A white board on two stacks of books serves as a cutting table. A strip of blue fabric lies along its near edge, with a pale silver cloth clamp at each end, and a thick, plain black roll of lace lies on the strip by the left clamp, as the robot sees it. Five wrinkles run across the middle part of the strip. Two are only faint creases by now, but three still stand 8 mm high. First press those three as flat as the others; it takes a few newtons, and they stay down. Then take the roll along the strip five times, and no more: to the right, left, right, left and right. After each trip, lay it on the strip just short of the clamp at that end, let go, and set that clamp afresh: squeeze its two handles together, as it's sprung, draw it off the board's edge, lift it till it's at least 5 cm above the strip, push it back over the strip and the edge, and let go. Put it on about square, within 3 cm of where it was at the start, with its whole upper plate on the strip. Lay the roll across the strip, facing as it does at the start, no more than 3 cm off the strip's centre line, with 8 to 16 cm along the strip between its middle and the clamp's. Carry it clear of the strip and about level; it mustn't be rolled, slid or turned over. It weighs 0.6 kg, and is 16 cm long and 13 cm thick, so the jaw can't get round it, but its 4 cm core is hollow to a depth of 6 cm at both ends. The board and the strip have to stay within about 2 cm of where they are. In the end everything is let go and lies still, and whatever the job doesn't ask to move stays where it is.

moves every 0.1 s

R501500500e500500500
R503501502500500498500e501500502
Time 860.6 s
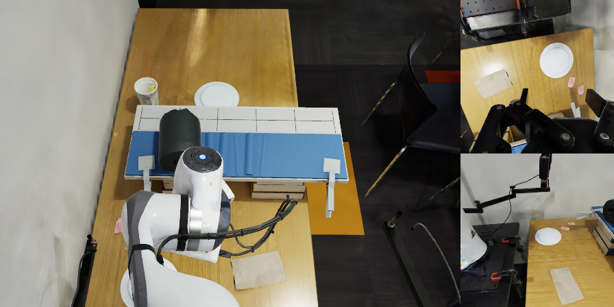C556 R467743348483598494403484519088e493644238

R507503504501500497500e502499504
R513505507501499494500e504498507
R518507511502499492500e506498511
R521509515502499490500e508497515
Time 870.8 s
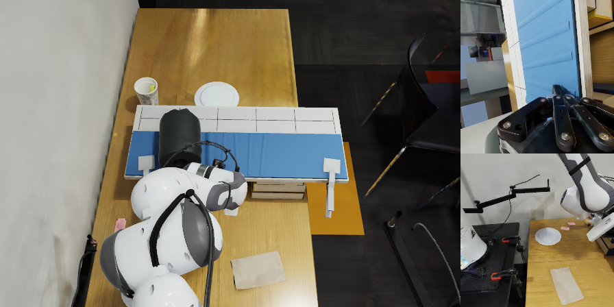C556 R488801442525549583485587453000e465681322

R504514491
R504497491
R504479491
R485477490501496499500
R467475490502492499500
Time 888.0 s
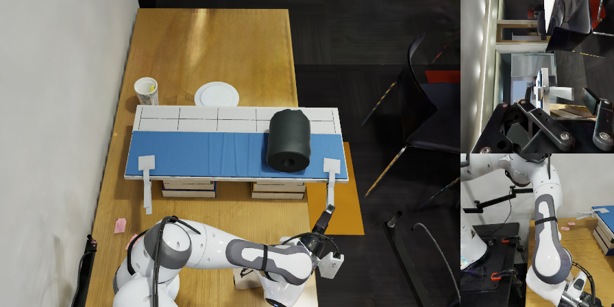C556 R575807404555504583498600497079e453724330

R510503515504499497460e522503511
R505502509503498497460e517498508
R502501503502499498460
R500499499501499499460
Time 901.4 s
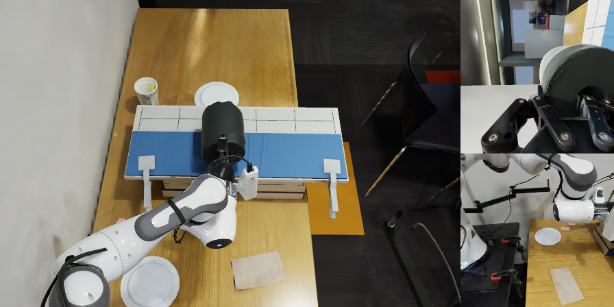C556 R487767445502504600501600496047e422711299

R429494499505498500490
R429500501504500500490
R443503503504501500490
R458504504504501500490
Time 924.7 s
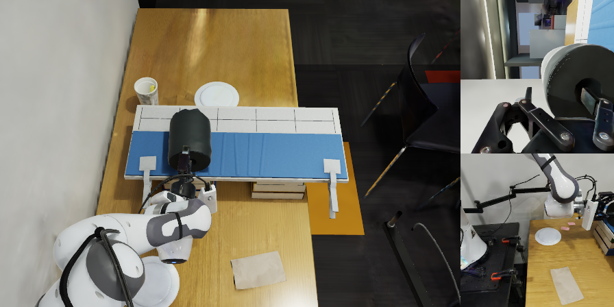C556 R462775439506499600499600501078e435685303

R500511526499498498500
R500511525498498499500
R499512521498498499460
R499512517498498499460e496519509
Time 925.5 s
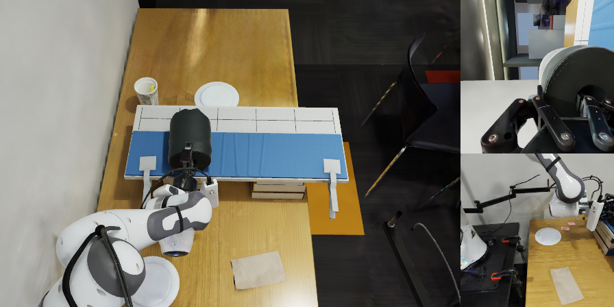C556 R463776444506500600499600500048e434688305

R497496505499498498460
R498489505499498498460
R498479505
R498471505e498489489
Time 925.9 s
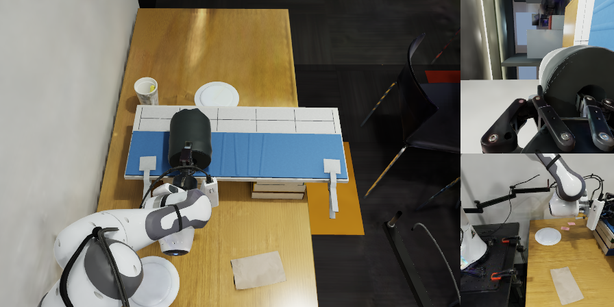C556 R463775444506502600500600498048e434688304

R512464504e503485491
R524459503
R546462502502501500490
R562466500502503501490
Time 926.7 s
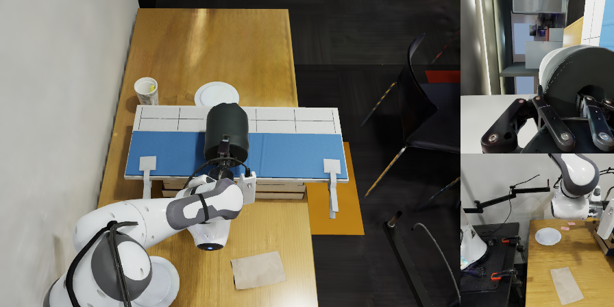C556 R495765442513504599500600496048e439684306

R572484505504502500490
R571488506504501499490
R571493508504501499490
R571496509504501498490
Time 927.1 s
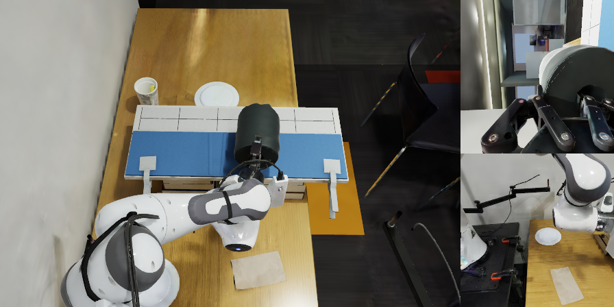C556 R519765440520504598498600497048e443687313

R570502510504499498490
R567509512504497497490e496581532
R550513516503495497490e498579528
R535517518502494497490
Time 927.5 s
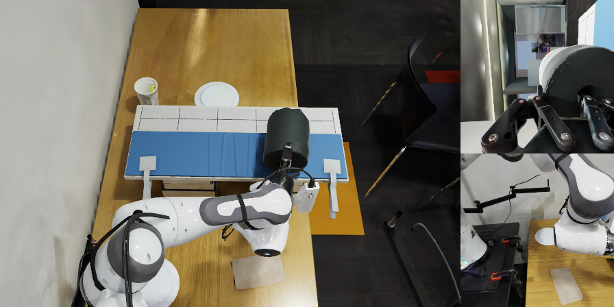C556 R540768438523503597498600498048e443701320

R515511520502493497490
R504502519502494497490e502533509
R499494518503495498490
R498489516504496499490
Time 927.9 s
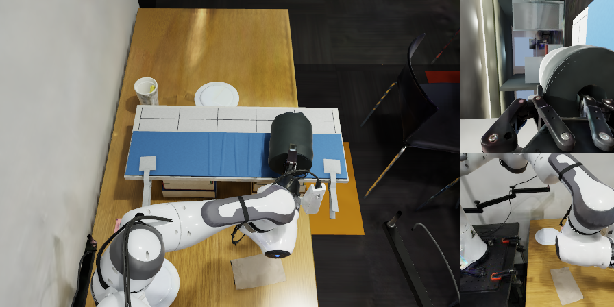C556 R543773439520504598499600496048e443710322

R499487514504497499490
R500486513504497499490
R501489510503498499490
R502494507
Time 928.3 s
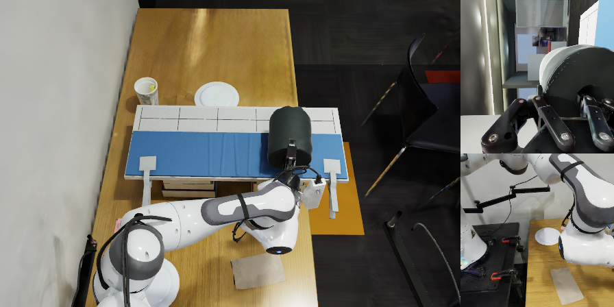C556 R542770442518501598500600499048e443711323

R502499503
R502502501
R501502500
hold
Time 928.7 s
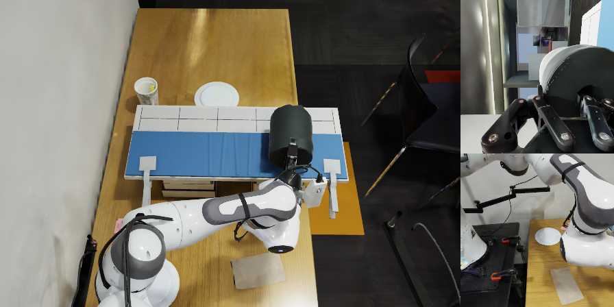C556 R543770442517500598500600499048e444712323

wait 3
R501507502
R502514504
R502518504e502518504
R502521503e501521503
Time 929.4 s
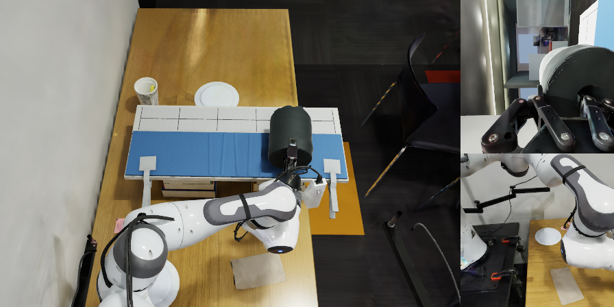C556 R543772443518500598499600500048e444714324

R501519502
R500518501
R501512501
R501508501
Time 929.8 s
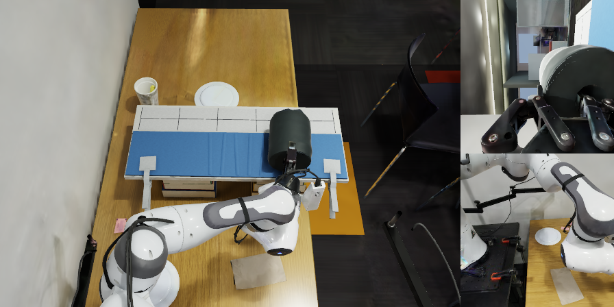C556 R543776443517500598500600500047e444718324

R501506500500500500532
R501506499499500500532
R500506497499500500532
R500509496498500499524
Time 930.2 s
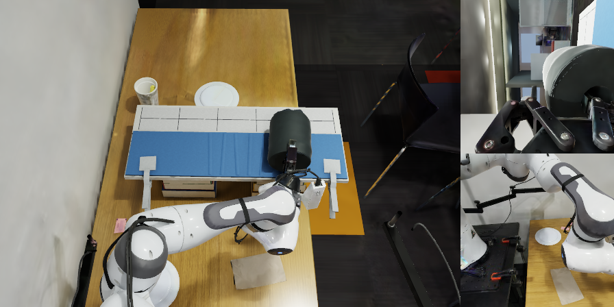C556 R543775444517498598500600502068e444718324

R499513494497501499515
R499516493497501500506
R497516488496501499500
R496516484496500499500
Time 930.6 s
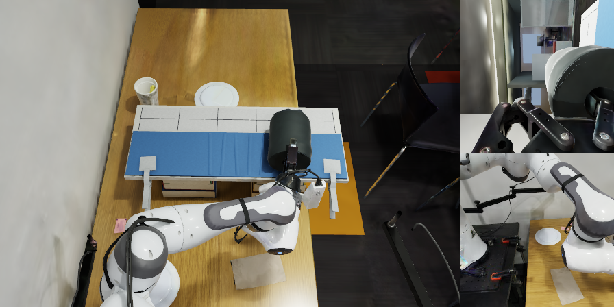C556 R543774444518497598499600504079e444718324

R495517477496500499500
R493517471496500499500
R492517466495500500500
R490517463495500500500
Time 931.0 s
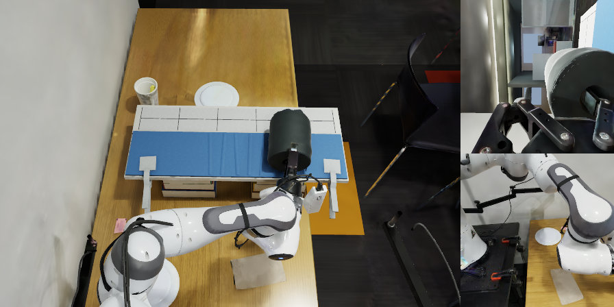C556 R543774439517496598500600504079e443718323

R490516461495500500500
R490516459496501500500
R490515457496501501500
R489515456496501501500
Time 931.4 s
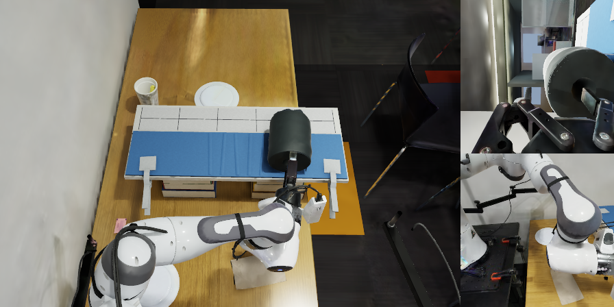C556 R542775431517496598501600504079e438719320

R495517445495503501500
R500520435495505501500
R514527427494510502500
R525533423493514502500
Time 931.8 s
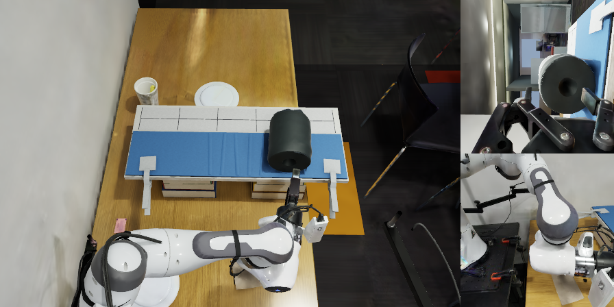C556 R545778416523498597501600502079e435719316

R537538426492517503500
R544542431492518503500
R552547439492520503500
R558551446492520503500e529499525
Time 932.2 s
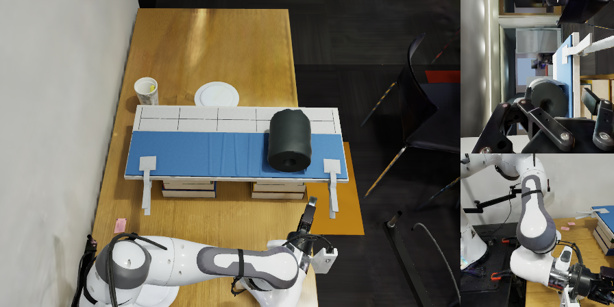C556 R558788398539502592497600499079e436720317

R550547463493515501500e532502527
R540542478494510500500
R523531490494505499500
R511523495495502498500
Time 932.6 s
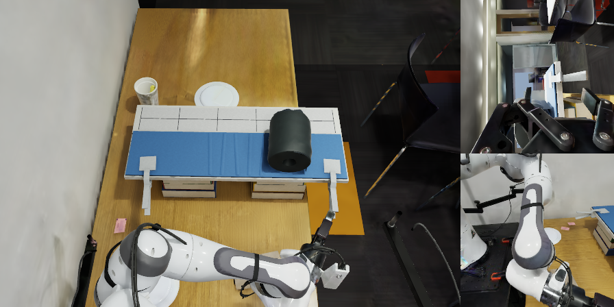C556 R570796392548505588495600498079e444721324

R502517495495501498500
R498516494495500498500
R498515492494500498500
R499515492494500498500
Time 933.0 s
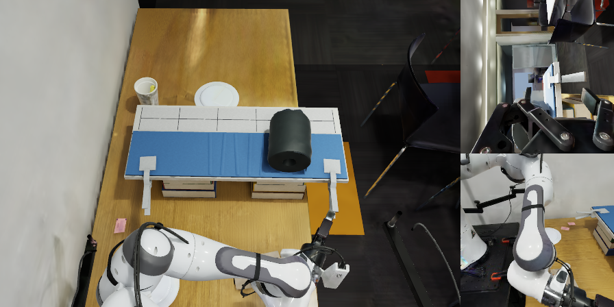C556 R570797393548505588495600497079e444721324

R500513492495501498500
R501509494496501499500
R502505495
R502501497
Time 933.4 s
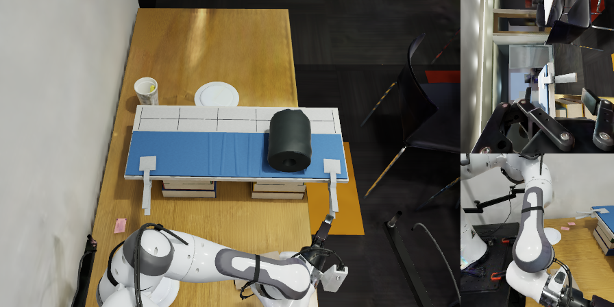C556 R570800391548507587497600493079e444722324

hold
hold
hold
hold
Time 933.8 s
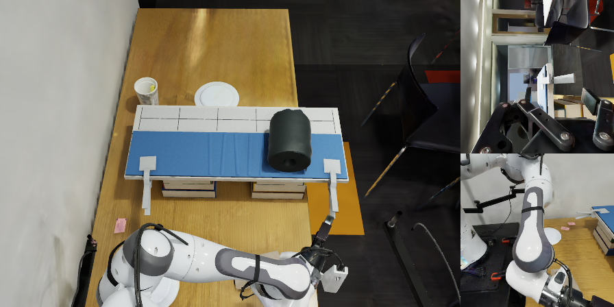C556 R570800391548508587497600493079e444722324

R500498500
R500498501
R500497501
R500498501
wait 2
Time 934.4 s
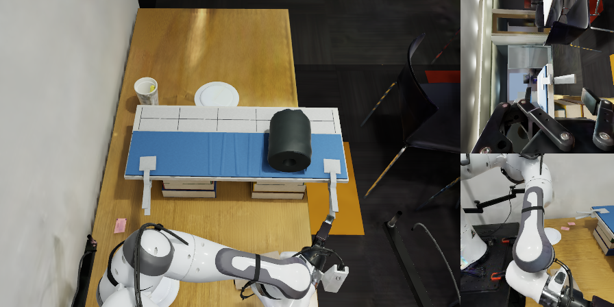C556 R570800391548508587497600492079e444722324

hold
hold
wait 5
R508511507501500500500
R515521515
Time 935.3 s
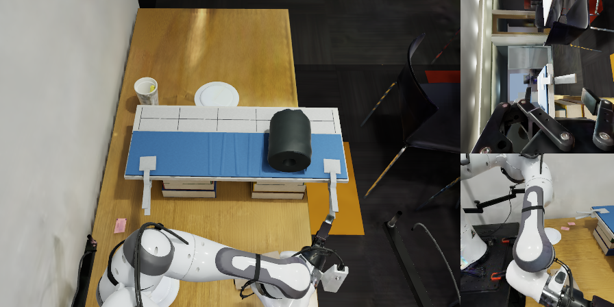C556 R571800392549508587496600493079e446722325

R519525523503500498500
R521528529504499497500e537519521
R520523531504499496500e537517520
R519516531505499496500
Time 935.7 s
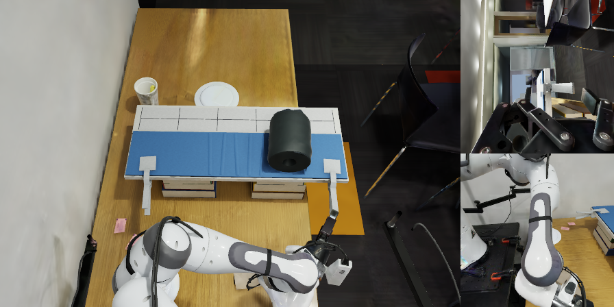C556 R576804399549506587496600496079e454723330

R517511529505499496500
R512510526504498496500
R506510519503498496460e519509508
R502510512501498497460e513507505
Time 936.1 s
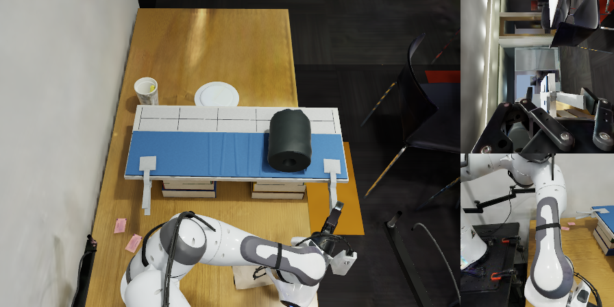C556 R581804405550502587498600499071e460723333

R498510506501498497460
R495507503501499498460
R495502503501498498460
R495499503502498498460
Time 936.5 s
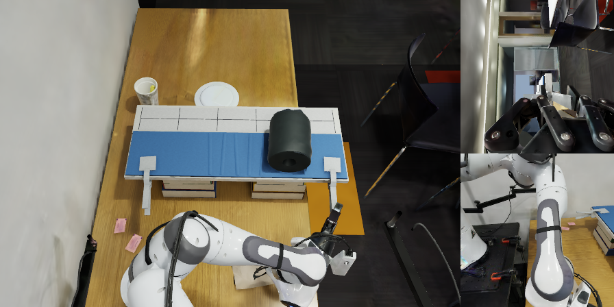C556 R581806406550502587498600498034e461724334

R495500501502499498462
R494501500501499498471e502498501
R491497490499499498479e495493498
R489494480497499499479
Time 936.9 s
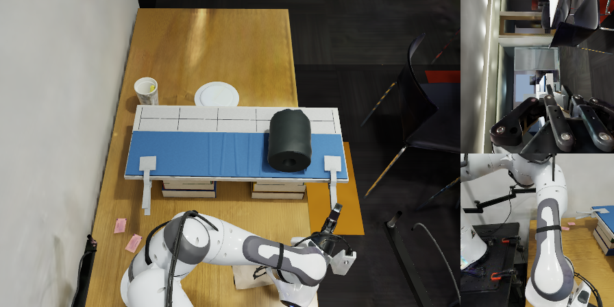C556 R581805405550502587499600498021e461723333

R488491463495499499479
R487489450494498499490
R487489440495498500490
R487490435497498500490
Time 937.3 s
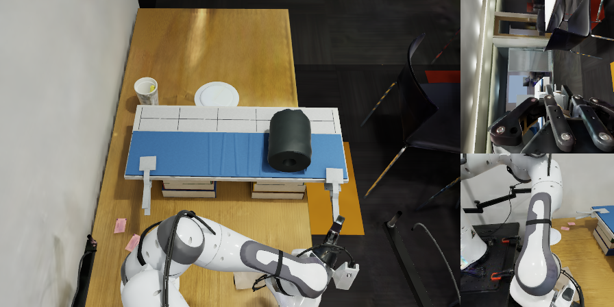C556 R580803392551507586500600491021e458719332

R488491440e473509487
R489493447500497501490e477513489
R490478465502497501490
R493462480504497500490
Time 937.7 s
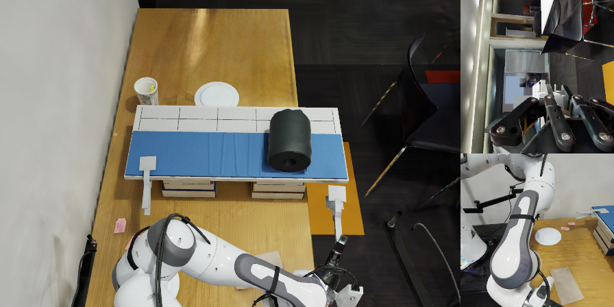C556 R580801376551510585499599489021e454718330

R494444493506497500490
R493431500508497500490
R491426504508497500490
R490427505508498500490
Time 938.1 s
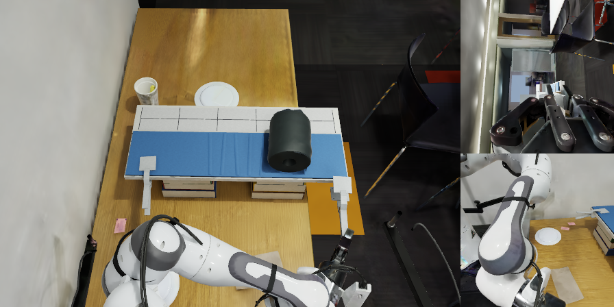C556 R580784376550505586501600494021e449713326

R489441504507498501490
R489454502506499501490
R490471502504499501490
R491481502e485497488
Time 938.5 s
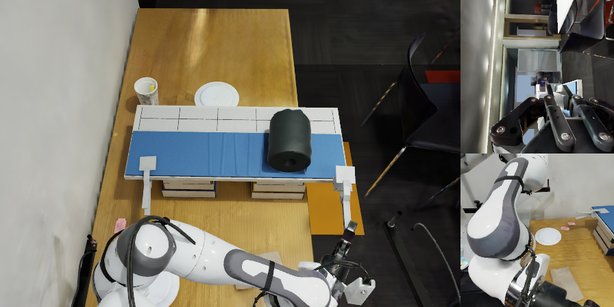C556 R579772375550502586501600497021e446706323

R491497504501499501490e488505493
R492508505499499501490
R491529506498498500490
R491546507497498500490
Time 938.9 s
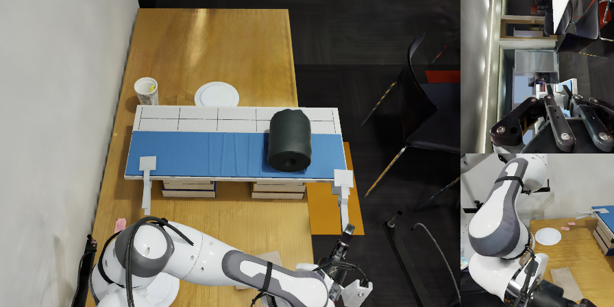C556 R577777374551506586498600495021e445706323

R495560510497498499490
R501565512497499497490
R506561514499499496490
R508556516500499496490
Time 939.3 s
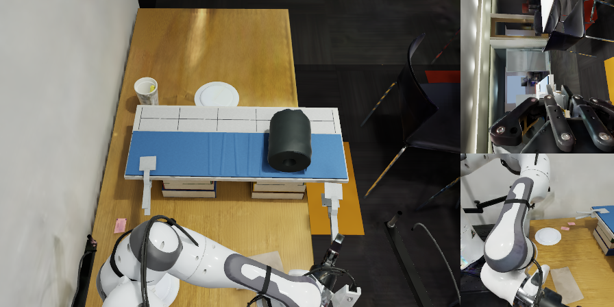C556 R575796375550511586496599490021e448713326

R508536514501499496490
R507520511502498496490
R506507507502498496490
R504501505502499496490
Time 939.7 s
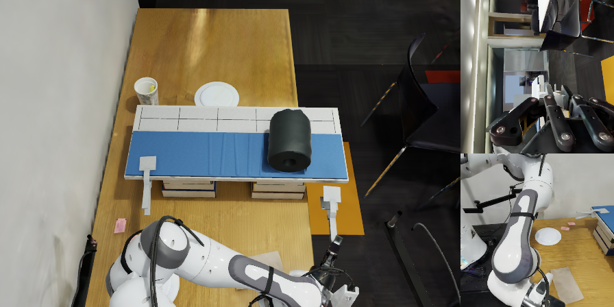C556 R576803377550511586496599489021e451719329

R503500503502499496490
R503499503503499496490
R502501503502499497490
R500502502
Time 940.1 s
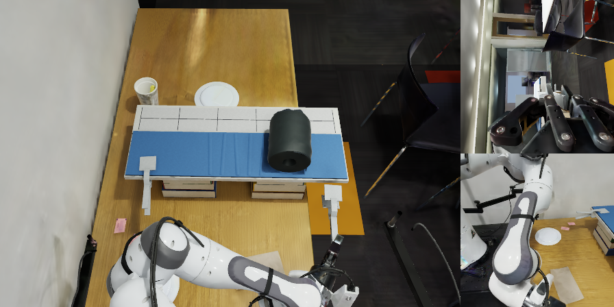C556 R577803378550508586499600491021e451721329

hold
hold
hold
R499498500
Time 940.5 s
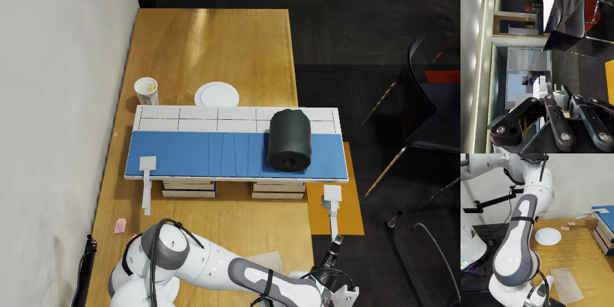C556 R577803378550508587500600491021e451723329

R499498500
R499498500
R499498500
R499498500
R499498500
R504498507
R508498514
R509499527
R509501536
R510507544500501500490
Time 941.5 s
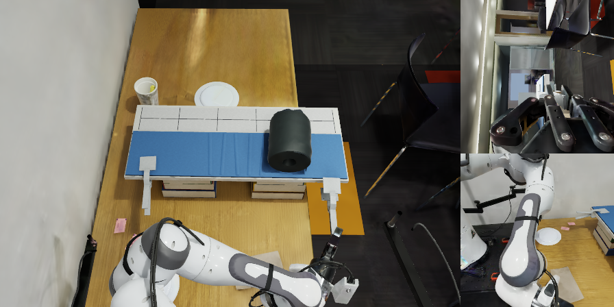C556 R577802385549506587500600494021e452723329

R510510548501501500490
R510513548502501500490
R512513545503502500490
R512513538503502499490
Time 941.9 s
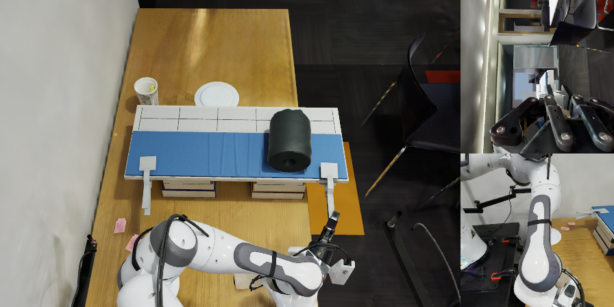C556 R577803399548502588499600498021e456723331

R511513531503502499490e524506510
R509512519501501499540e519503508
R508510510500502500540
R506508503499502500540
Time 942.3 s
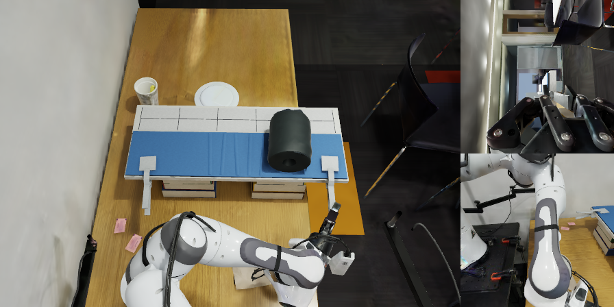C556 R579804405549499587500600501036e460723333

R504506501499501500540
R503505499499501500538
R503505497499501500529
R500505491497501501520
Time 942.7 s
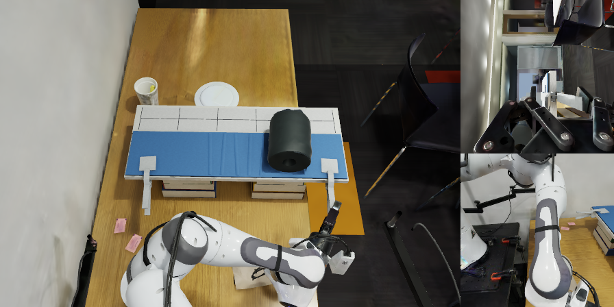C556 R579804406549499587500600501071e460723333

R497504486495501502511
R491502477493501503500
R485501471491501504500
R478497465492500505500
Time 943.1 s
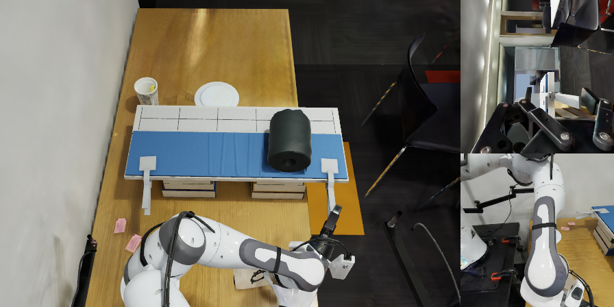C556 R578804401549502587500600498078e458721332

R474493461493500505500
R467486472495499505500e464477479
R461480484496498504500e462475476
R452473501498493503500
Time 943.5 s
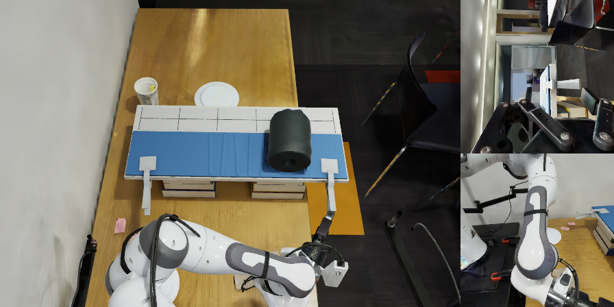C556 R570799395548505588499600495078e450716327

R448469512499490502500
R448467520500487502500
R449466525500485502500
R452467531501484502500e475491478
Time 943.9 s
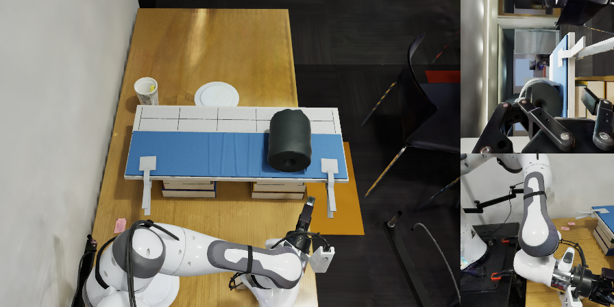C556 R554788403536502593500600498078e441711321

R454468534501484501500e478498481
R457472541501484501500
R460475546501484500500
R473484543499488501500
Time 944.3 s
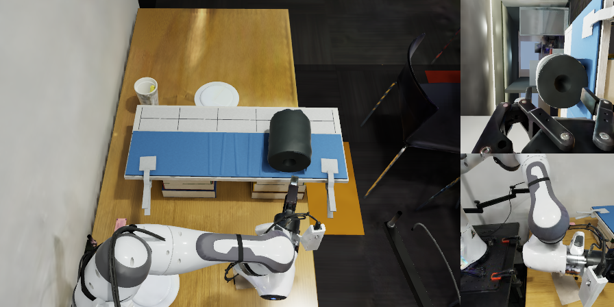C556 R542778415522498598501600502078e436709316

R485491538498493501500e496517500
R494499525497496501500e496518500
R498506515496498501500
R499511508496498501500
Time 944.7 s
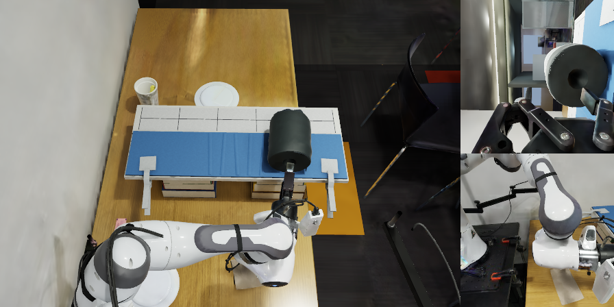C556 R539774422518496598501600504078e436710317

R499512505495498501500
R499510504496499501500
R498509504496499501500
R498507503496499500500
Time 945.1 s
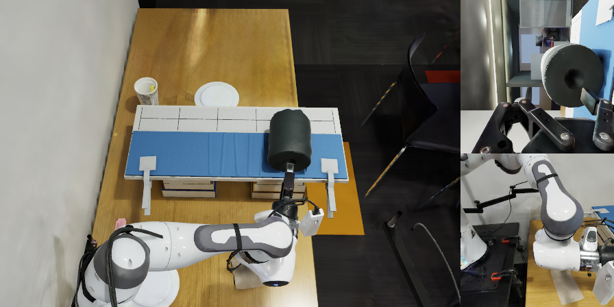C556 R539776423518498598500600502078e436712317

R498505502
R499502501
hold
hold
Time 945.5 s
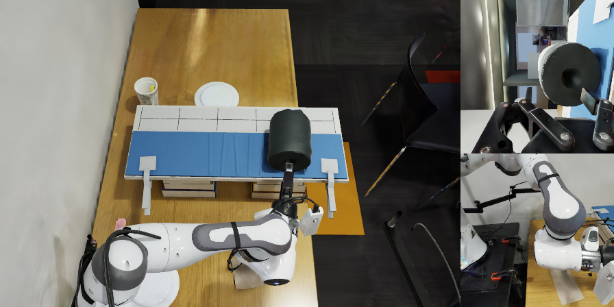C556 R539777423517501599500600499078e435714316

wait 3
R505500509
R509501519
R510501526
R512502529e516512515
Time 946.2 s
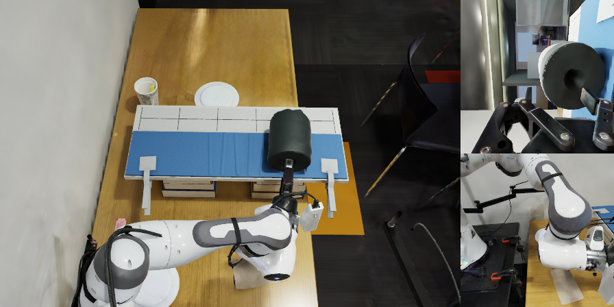C556 R539776427517501599500600499078e437715318

R512502529e516512515
R511503528
R509504526
R508505524
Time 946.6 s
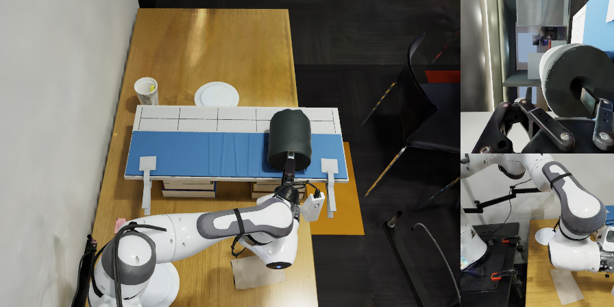C556 R541776435517501599501600499078e440717320

R508504522
R508504521
R508504520
R508504519
